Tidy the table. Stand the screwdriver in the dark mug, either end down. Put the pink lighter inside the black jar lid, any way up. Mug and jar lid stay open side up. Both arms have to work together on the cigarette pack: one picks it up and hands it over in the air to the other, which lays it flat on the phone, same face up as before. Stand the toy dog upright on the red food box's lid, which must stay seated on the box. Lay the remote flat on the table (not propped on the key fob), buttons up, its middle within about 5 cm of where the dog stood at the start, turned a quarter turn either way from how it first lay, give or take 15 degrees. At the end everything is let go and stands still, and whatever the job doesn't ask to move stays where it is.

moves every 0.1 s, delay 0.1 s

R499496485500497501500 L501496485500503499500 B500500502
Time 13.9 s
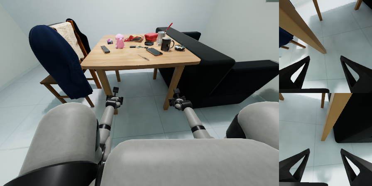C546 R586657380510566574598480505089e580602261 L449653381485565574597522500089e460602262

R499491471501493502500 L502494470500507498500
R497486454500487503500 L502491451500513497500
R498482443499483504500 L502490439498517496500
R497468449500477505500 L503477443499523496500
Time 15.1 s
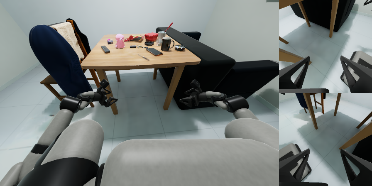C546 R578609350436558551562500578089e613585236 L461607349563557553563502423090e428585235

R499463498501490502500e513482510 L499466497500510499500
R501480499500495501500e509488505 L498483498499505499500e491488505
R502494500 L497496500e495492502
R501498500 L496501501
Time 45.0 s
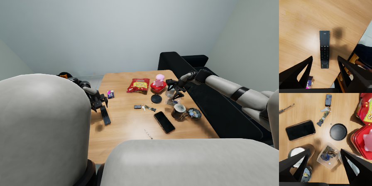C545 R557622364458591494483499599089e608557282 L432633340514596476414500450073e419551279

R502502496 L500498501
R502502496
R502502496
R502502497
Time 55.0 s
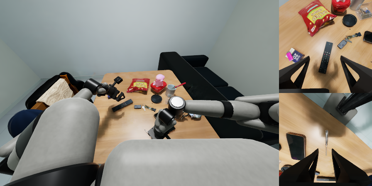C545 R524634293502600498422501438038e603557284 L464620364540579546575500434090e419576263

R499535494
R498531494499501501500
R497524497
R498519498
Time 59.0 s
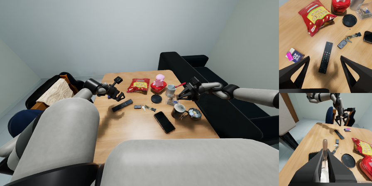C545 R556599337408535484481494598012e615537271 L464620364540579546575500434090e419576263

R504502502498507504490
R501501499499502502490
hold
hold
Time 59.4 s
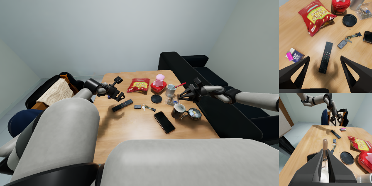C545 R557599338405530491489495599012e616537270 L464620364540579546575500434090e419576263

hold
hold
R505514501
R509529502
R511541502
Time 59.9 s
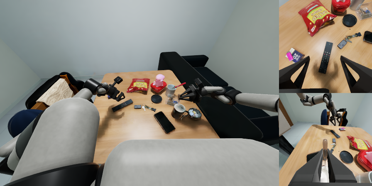C545 R560602339405530493491495599012e616540271 L464620364540579546575500434090e419576263

R509543500
R507537501
R504530500
R502520500
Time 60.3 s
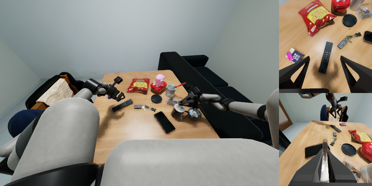C545 R565618340405530493491496600012e613552274 L464620364540579546575500434090e419576263

R501515500
R501510500
R500507501
R499504500500499500522
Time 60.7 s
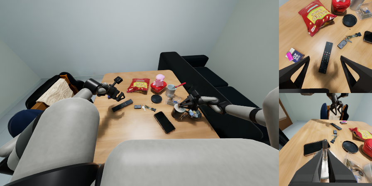C545 R566624340405529493491496599012e611557276 L464620364540579546575500434090e419576263

R499502499500499499522
R499500499500499499519
hold
hold
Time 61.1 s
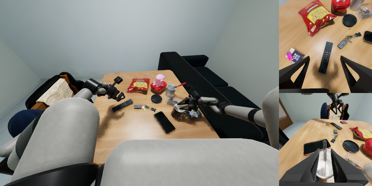C545 R566625340405530492490496599033e610558276 L464620364540579546575500434090e419576263

hold
hold
R509493501 L492487505500495500490
R519486502 L485474509500490500490
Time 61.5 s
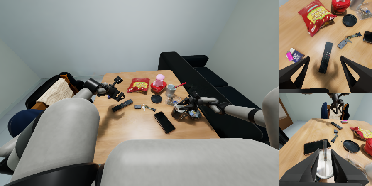C545 R566625340405530491490496599033e611557276 L463620364539580545576500435088e420576263

R526474505501501500507 L467476523501483501478
R529466507501501498507 L457487530501479500485
R508462515500500494531 L448509532500477500482
R484458524500500491528 L450520532500478499491
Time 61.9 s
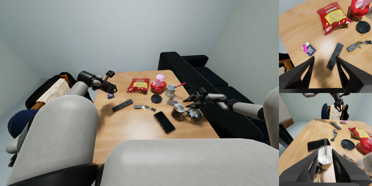C545 R575616341406532491490497599044e613552275 L448614373526581553589501455060e422577267

R469470528501499490533 L455527531500480499488e517506520
R470484528500499490520e495488510 L460526530501482500494e518503523
R475495523498500491517e494496511 L472520526501485500495
R476498517498499492508 L484519521500488499500
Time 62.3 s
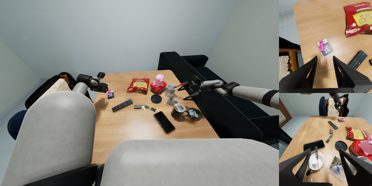C545 R566606352411545491489499599084e613543277 L427625384509581558598501482046e428579274

R487497510499499495500 L496509512500494499500
R494496505 L501500506
R498499500 L504498503
L503499501
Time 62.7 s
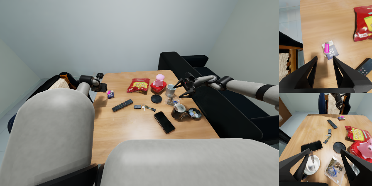C545 R561605355414550489488499599089e611542280 L424628388505581558600500490045e432580279

L503501500
L502501500
L502501501
hold
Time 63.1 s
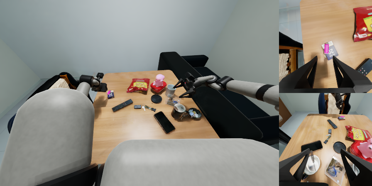C545 R561605355414550489488500599089e611542280 L425628388505581558600500490045e433580279

hold
hold
hold
L501512508500501500500
L503525515500503500500
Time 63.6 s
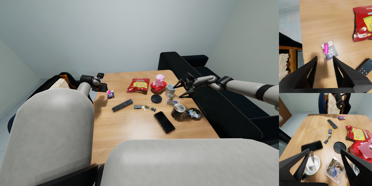C545 R561605355414550489488500599089e611542280 L424629389505581559600501490045e433580280

L507528517500504499500
L506524517500503499500
L505515515501502499500
L506511512
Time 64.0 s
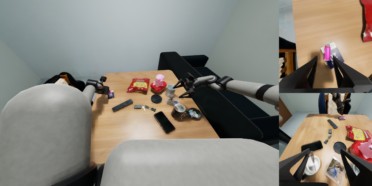C545 R561605355414550489488500599089e611542280 L425641394506581558599501487045e438577286

L505508508501502499500
L504507506
L503502504500501499460
L503499502500501499460
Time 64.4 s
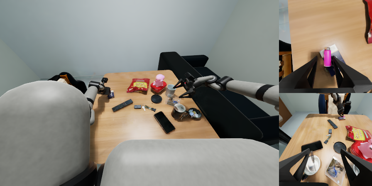C545 R561605355414550489488500599089e611542280 L425646396507581558599501486037e441575290

L502496502500501500471
L501497501500500500481
L501497501500500500481
L501497501501500499481
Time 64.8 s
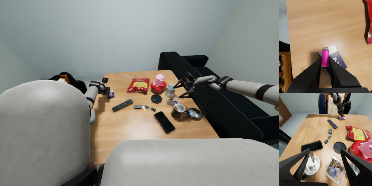C545 R561605355414550489488500599089e611542280 L426646397508581558599501485021e442575291

L500488501
L499479500
L510478496499503501490
L523481493499507501490
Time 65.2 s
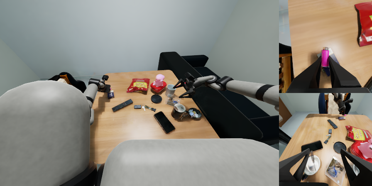C545 R561605355414550489488500599089e611542280 L428639398510580559599500483021e440575290

L543488490499510500490
L553492488499510500490
L558494488498510501490
L558495488498509501490
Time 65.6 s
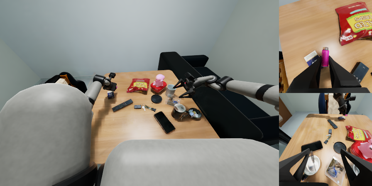C545 R561605355414550489488500599089e611542280 L447633396517580557595501470021e439578286

L559496490499509500490
L564497491500509499490
L564499490500509499490
L564498490499509499490
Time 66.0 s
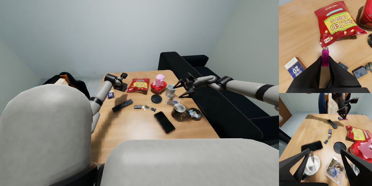C545 R561605355414550489488500599089e611542280 L471631392524581554591502458021e443581286

L563499490499509500490
L562499491500509500490
L563496493501509500490
L562497493500509500490
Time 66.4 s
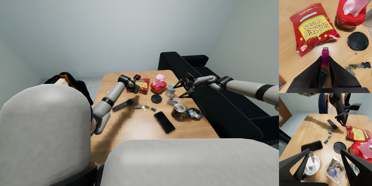C545 R561605355414550489488500599089e611542280 L496632388531582549584500446021e451583289

L562500492500509500490
L562500492500509500490
L558501493500510500490
L554500495500510500490
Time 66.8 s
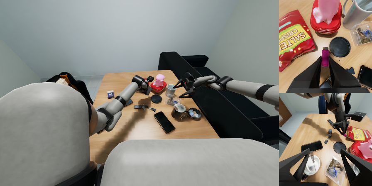C545 R561605355414550489488500599089e611542280 L521634384536582543576500435020e462582293

L542500497501509500490
L535501496501508500490
L517501498500504500490
L505500500
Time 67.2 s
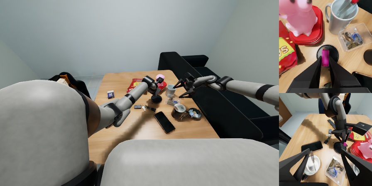C545 R561605355414550489488500599089e611542280 L536635382541582539568501427020e470580297

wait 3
L501498500
hold
hold
L500512500
L501525500
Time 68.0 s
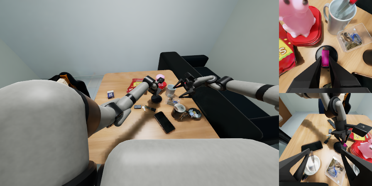C545 R561605355414550489488500599089e611542280 L537635383541582539568501427020e471579297

L500529498
L500527496
L501519498
L502514499
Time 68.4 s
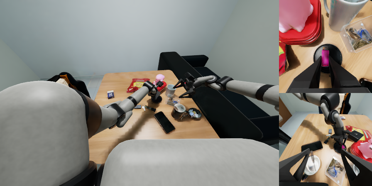C545 R561605355414550489488500599089e611542280 L537645383541582540568501427020e473581297

L501511499
L501508499
L500504500500500499525
L500501499500500500525
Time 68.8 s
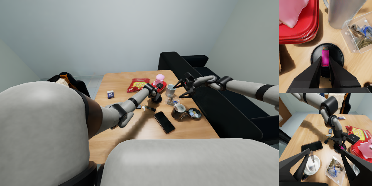C545 R561605355414550489488500599089e611542280 L538649382541582539568501426021e474581297

L498501500499499500521
L498501500
hold
hold
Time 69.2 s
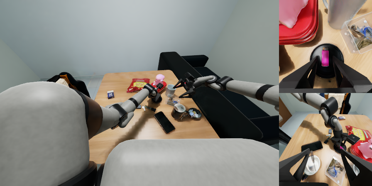C545 R561606355414550489488500599089e611542280 L538649383542582539568501426043e474581297

hold
L496487498
L494473495
L478469496502492499510
L459477495503484499510
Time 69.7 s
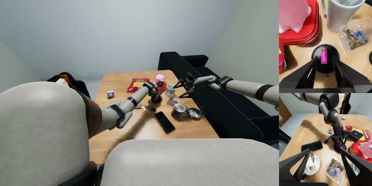C545 R561606355414550489488500599089e611542280 L537641382542581541569500428045e471583295

L442492491502480498514
L435501488501480499509
L434502488501480499511
L438500489502481499507
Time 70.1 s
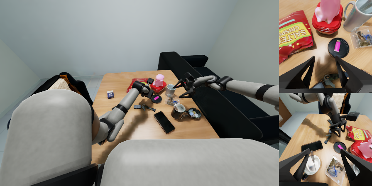C545 R561606355414550489488500599089e611542280 L515634380532578555586501449062e462592284

L439501489502482499510e495524463
L438502489502483499506e501522464
L440503489502483499508
L443503490502484498505
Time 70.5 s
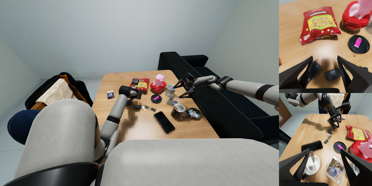C545 R561606355414550489488500599089e611542280 L489633378517574565596501474072e459601271

L441503492503483499507
L439503493503483500505e511510481
L442504495503483500507e517509486
L444504498504482499505
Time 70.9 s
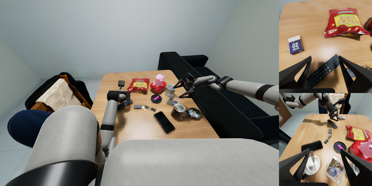C545 R561606355414550489488500599089e611542280 L463634375499572570600502499080e460606262

L451505501504483499505
L452507503503482500500
L464508505503485500500
L473506507503488500500e523498513
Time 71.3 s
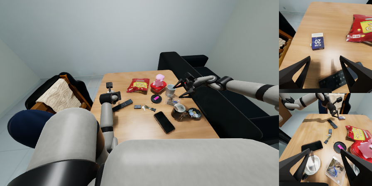C545 R561606355414550489488500599089e611542280 L442637375482568571597501523085e466607262

L487501506502494500500e518498510
L500498505
L504498504
L503498503
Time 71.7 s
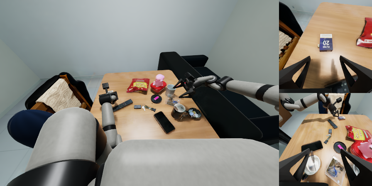C545 R561606355414550489488500599089e611542280 L436638376475567570595502532085e471607264

L502498502
L503497502
L502498502
L502498502
L502498501
hold
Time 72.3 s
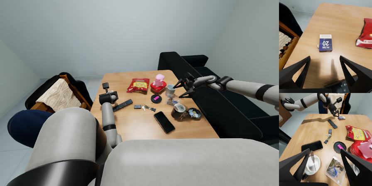C545 R561606355414550489488500599089e611542280 L436638376476567571595501532085e471607265

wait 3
L496509511
L493517522
L490520524
L487516522
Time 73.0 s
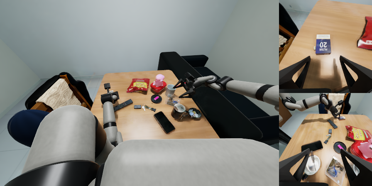C545 R561606355414550489488500599089e611542280 L436643382478567571595500530085e470605269

L489513517e502489519
L492510512e504491516
L495507508
L495506506
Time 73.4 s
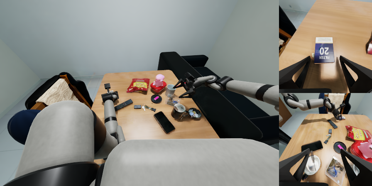C545 R561606355414550489488500599089e611542280 L434649388477567571595500531085e470602275

L493503502500499501460
L494500500500500501460
L495499500500500501460
L494499499500499501460
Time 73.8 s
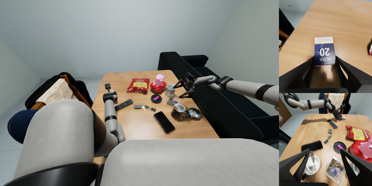C545 R561606355414550489488500599089e611542280 L434650389478567571595500530057e470601277

L495499499499499501460
L494499498499499501460
L496489499
L497480499
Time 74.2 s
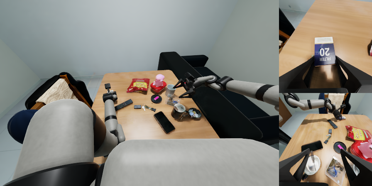C545 R561606355414550489488500599089e611542280 L433650389477567571595500530057e470601277

L504476497500507500490
L511481493500515500490
L518485484499522501490
L523489477498526501490
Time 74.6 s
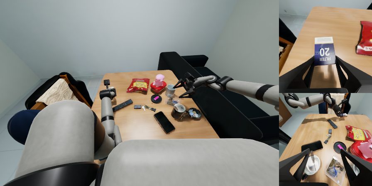C545 R561606355414550489488500599089e611542280 L436639389487565575599500517057e465602273

R493497497500502500500 L528488474498528501490
R487494494500504500500 L530488473498528501490
R481497491500505500500 L533489472498528501490
R480497493501506500500 L534490471498528501490
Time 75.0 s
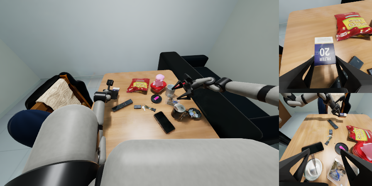C545 R556606353414550491491501600089e612540278 L448633380516566573598501478057e451603261

R475504489501505500500 L536491470499528501490
R472508486500505500500 L536491470499528501490
R470512485500505499500 L538492469498529501490
R470513486500505499500 L537491470498529501490
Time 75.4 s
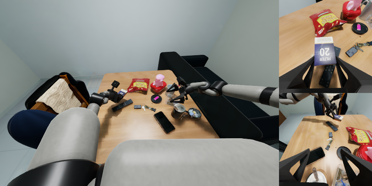C545 R545609348413550498498501600089e613538276 L462629369542567561582501442057e437598254

R470513488501505499500 L537491470499528501490
R469514488501505499500 L536492470499528501490
R468513489500504500500 L536492470499529500490
R467511491500503500500 L534491472499528501490
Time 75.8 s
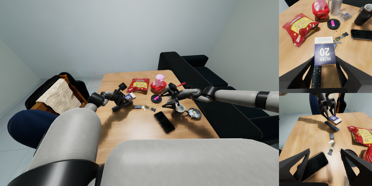C545 R534614343414551506506500600089e612540276 L478625357562568539552501415057e428591252

R472510493500503500500 L532489475500528501490
R475507494 L531489475500529501490
R480506497500502500500 L524492480500525501490
R482504498e498511503 L519494484500523501490
